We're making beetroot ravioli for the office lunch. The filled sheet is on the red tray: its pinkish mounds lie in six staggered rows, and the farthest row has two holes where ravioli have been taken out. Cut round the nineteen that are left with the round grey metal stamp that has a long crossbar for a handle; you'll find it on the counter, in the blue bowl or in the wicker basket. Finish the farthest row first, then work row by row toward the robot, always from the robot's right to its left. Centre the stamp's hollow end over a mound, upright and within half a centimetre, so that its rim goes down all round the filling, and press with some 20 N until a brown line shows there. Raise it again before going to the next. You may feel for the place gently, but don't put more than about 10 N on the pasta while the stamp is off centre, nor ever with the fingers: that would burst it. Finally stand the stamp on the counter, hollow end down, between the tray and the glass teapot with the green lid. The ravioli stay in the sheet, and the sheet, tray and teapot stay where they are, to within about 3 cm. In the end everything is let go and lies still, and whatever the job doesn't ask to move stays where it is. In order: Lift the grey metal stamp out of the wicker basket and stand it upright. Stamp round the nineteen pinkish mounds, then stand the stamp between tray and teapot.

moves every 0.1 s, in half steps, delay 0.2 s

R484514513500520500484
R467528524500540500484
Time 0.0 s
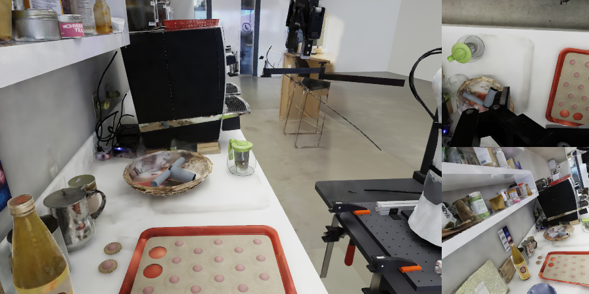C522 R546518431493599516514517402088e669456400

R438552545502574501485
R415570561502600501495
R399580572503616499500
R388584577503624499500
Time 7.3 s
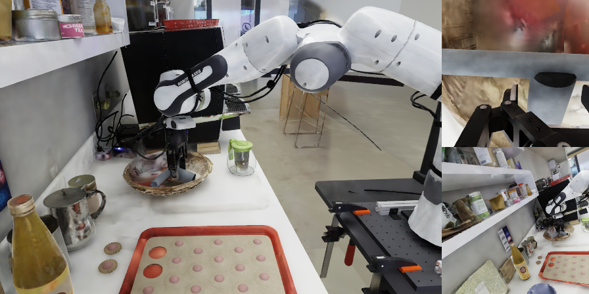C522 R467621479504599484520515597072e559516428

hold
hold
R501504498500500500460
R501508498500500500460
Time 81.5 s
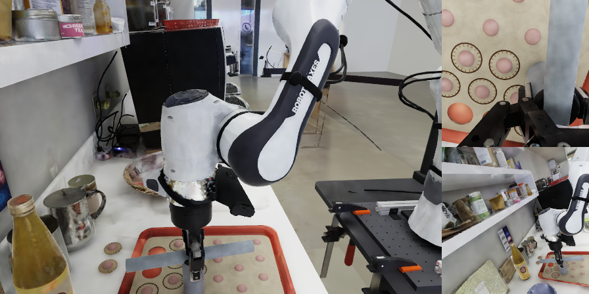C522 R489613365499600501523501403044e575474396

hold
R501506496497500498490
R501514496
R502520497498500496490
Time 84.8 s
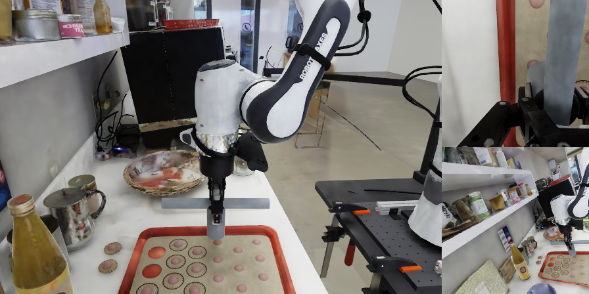C522 R500605399498600504502504400044e588463405

R510504499495500504490
R509512494495500504490
R506522492493500503490
R504530491494498501490
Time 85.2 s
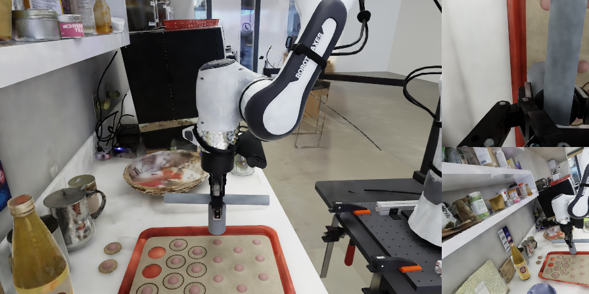C522 R501605403499600504499504400044e588463407

R501536491494498501490
R497538491493500500490
R492528494493500503490
R488516497495500504490
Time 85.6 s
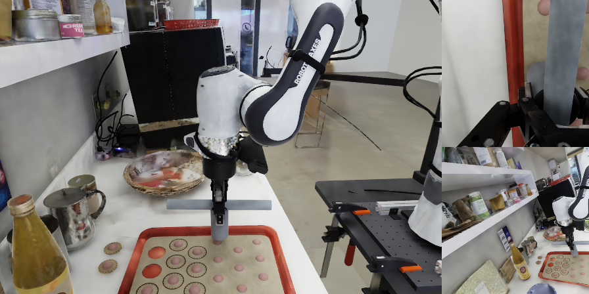C522 R502609402501600503499503400044e587464407

R488506499497498505490
R490500501497498505490
R490500501497498505490
R491502499497498505490
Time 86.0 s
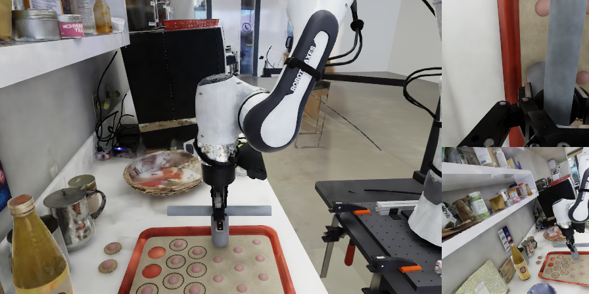C522 R502612401502600502498502400044e584466407

R493506500
R498508499
R499508497
R499506497
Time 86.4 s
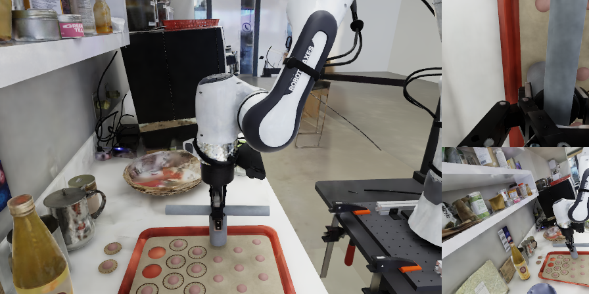C522 R501612401500600501498501400044e584466408

hold
hold
hold
hold
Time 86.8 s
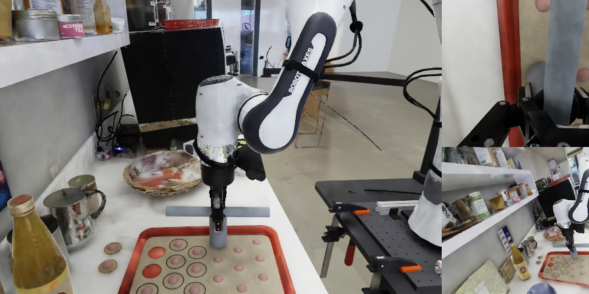C522 R501613401500600500499500400044e584466408

hold
hold
R501508498
R499514497499500497490
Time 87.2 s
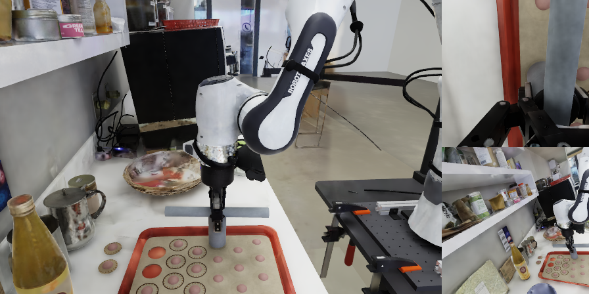C522 R501613401500600500499500400044e583466407

R501520496
R501522496498500496490
R506534494497500493490
R513544492497500491490
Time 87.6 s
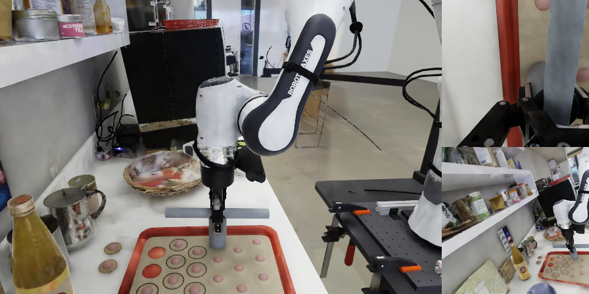C522 R501614401500600500499500400044e583467407

R521556490496500488490
R532566488496500485490
R532564488497500486490
R532564488497500486490
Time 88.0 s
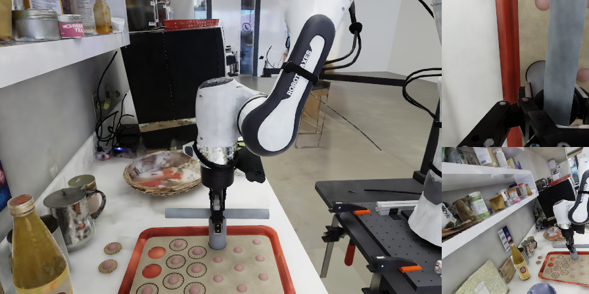C522 R501614401500600500499500400044e583467407

R532564488497500486490
R532564488497500486490
R532564488497500486490
R532564488497500486490
R532564488497500486490
R532564488497500486490
R516522494499500494490
R500480500501500503490
R502454504503500507490
R504428508503500509490
R509430494504496508490
R516442477504494505490
R522464445502488501490
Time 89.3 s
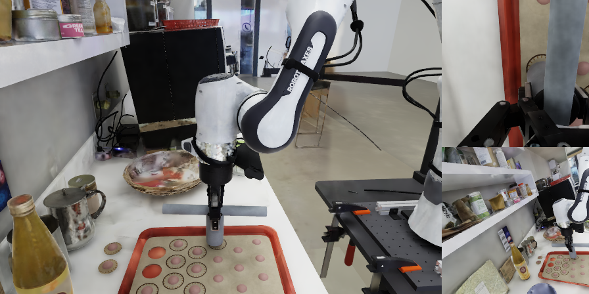C522 R499610401497600500499500400044e584466406

R525482420501484498490
R525496420501484496490
R522504431501486496490
R520514460502492494490
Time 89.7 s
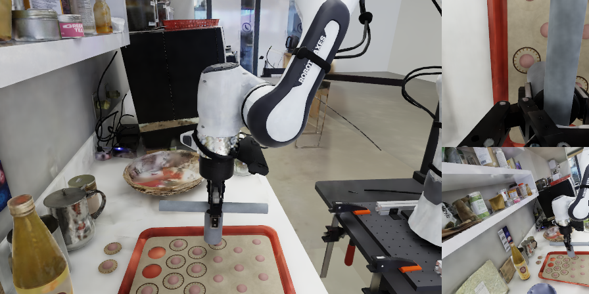C522 R499606394495600500505501400044e588463404

R514526483502496494490
R509534497503500492490
R504536501500500493490
R499528502
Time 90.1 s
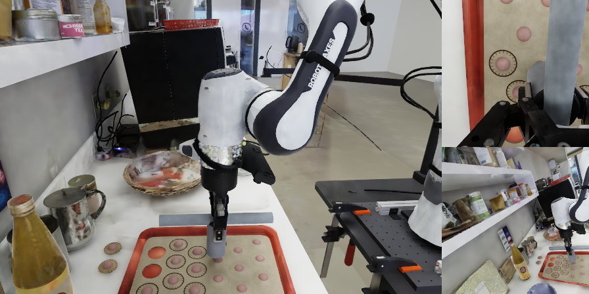C522 R501609386497600499510500401044e586464402

R493520503
R491512503
R491506503503502499490
R492502504
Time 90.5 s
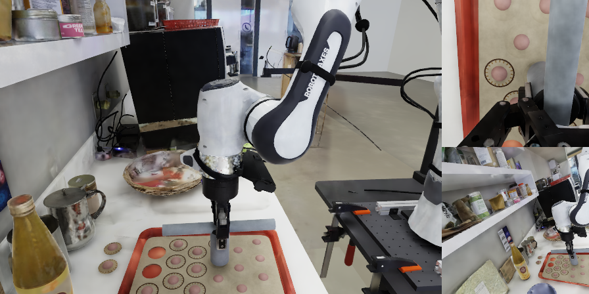C522 R502612385500600499510499401044e584466402

R492500504
R494500506
R494500506
R497500505
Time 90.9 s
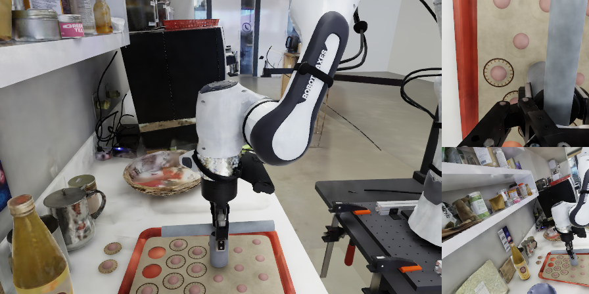C522 R502613385500600499511499401044e583466402

R499500504
hold
hold
hold
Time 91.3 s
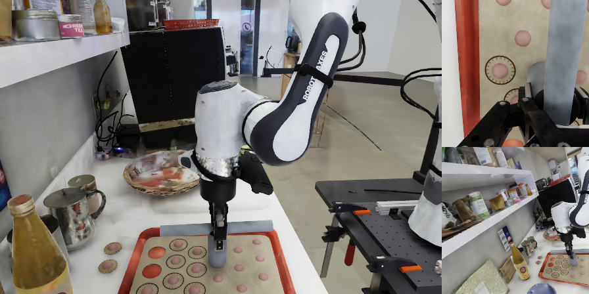C522 R501613386499600500510500400044e583467402

hold
R502498497
R502498497
hold
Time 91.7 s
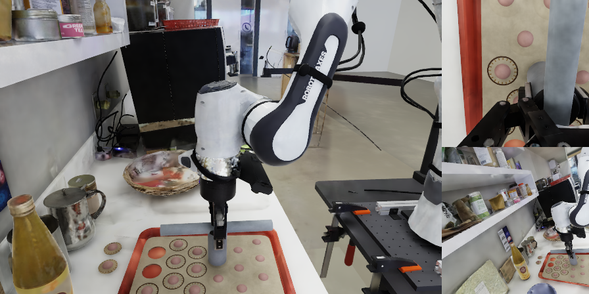C522 R501613386499600500509500400044e583467403

hold
hold
hold
R500508500
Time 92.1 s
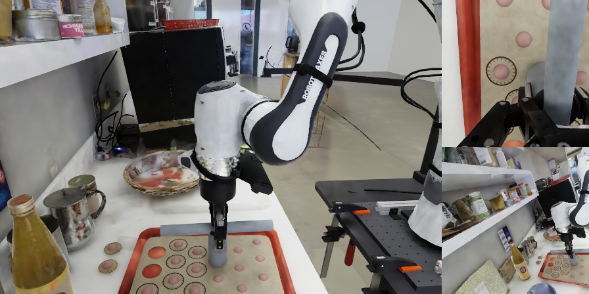C522 R501613386500600500510500400044e583467403

R498514499499500497490
R499522497
R498526496498500496490
R503536495497500493490
R509548494497500493490
R519560493497500491490
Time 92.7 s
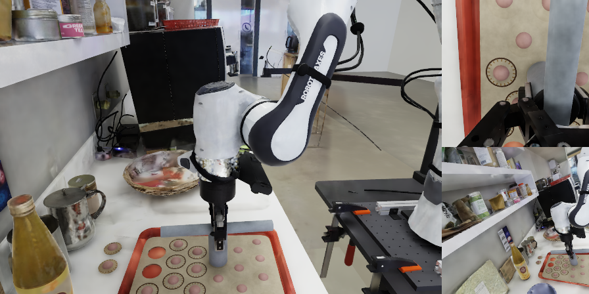C522 R501614386501600500510500400044e582467403

R530572491496500488490
R530568491495500489490
R530568491497500491490
R530568491497500491490
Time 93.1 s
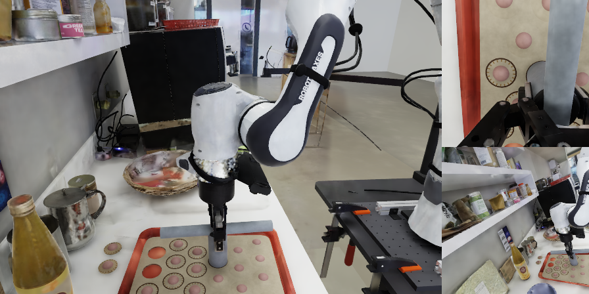C522 R501614386502600500509500400044e582467403

R530568491497500491490
R530568491497500491490
R530568491497500491490
R530568491497500491490
R529568493497500491490
R516524498498500499490
R502480504500498507490
R503456509501498510490
R504430512503498514490
R504432498504496512490
R508444481503492509490
R516468451501486506490
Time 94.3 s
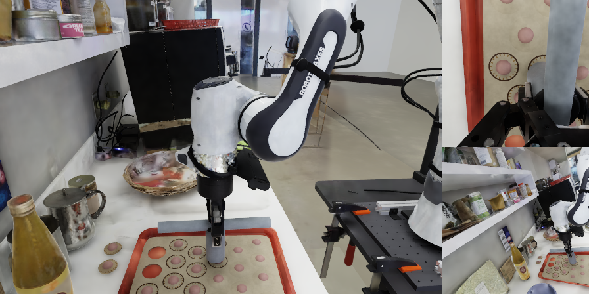C522 R499609387498600501510501400044e584466403

R522488428501482503490
R526502426500484500490
R526510433501486498490
R519520457501492498490
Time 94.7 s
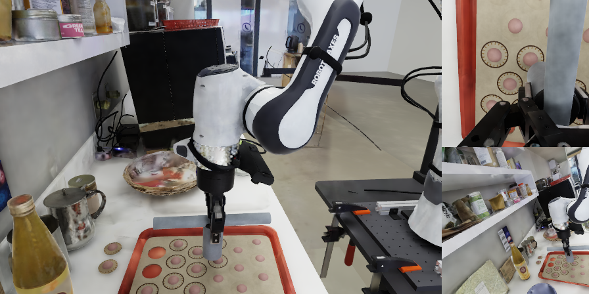C522 R499605380496600501515501401044e587463401

R513530477501496496490
R508538491
R503542495499500494490
R496532495
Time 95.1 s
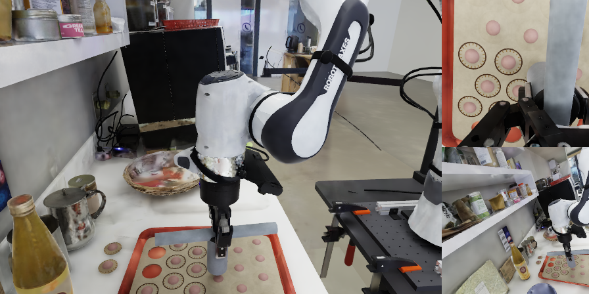C522 R502607373498600501520501402044e586464399

R492520497
R491510499
R493504500
R494504501
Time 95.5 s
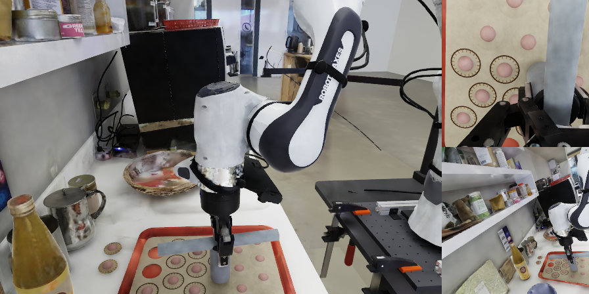C522 R503612372500600500520500402044e583466399

R494508501
R496510499
R497512498
R497510498
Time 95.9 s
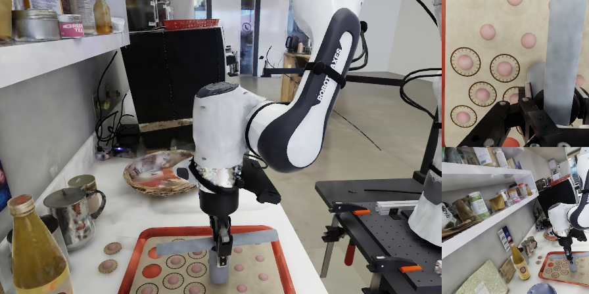C522 R502612373500600500519500402044e582467399

R497506498
R495504497
R495504497
R495504497
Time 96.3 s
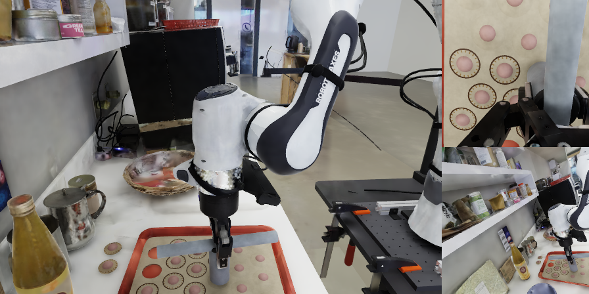C522 R502613373501600500519500402044e582467399

R497504498
R497502498
hold
hold
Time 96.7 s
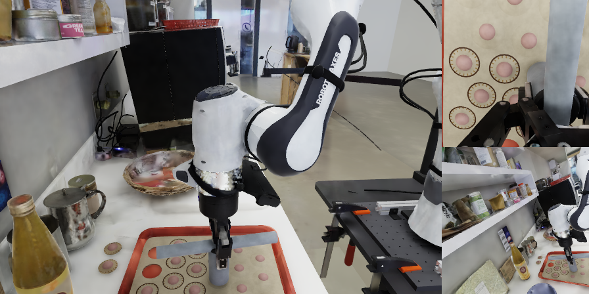C522 R502613372500600500520500402044e582467399

hold
hold
hold
R501508498
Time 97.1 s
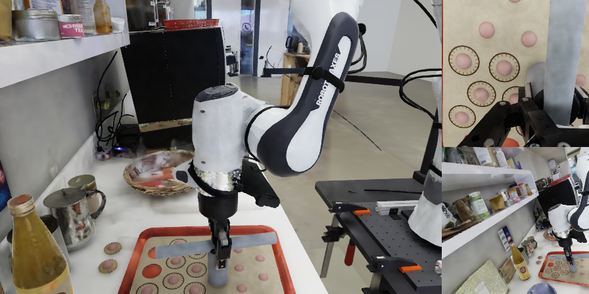C522 R502613372500600500520500402044e581467399

R502514497499500497490
R502520497
R503524495498500496490
R511536495497500493490
R516546494497500491490
R526558493498500489490
R536570493498500484490
R536566493497500486490
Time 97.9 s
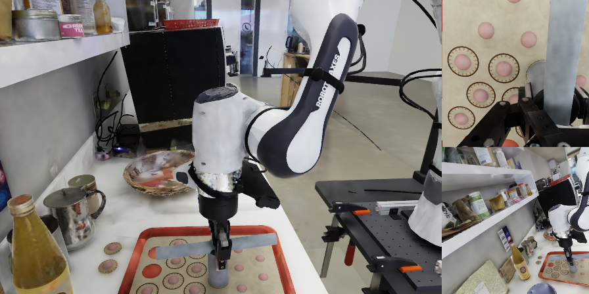C522 R502614372500600500520500402044e581468399

R536566493497500486490
R536566493497500486490
R536566493497500486490
R536566493497500486490
R536566493497500486490
R536566493497500486490
R536566493497500486490
R518524498499498494490
R501480503501498503490
R503454507501498506490
R502430511503498509490
R501430498503496509490
R504442483503492507490
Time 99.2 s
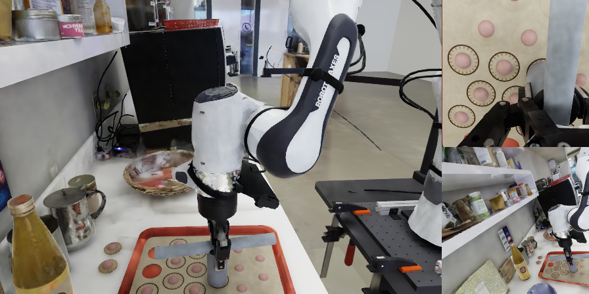C522 R500612372498600500520501402044e582467398

R517464453502488501490
R525484430501484498490
R531498429501484496490
R531506439502486494490
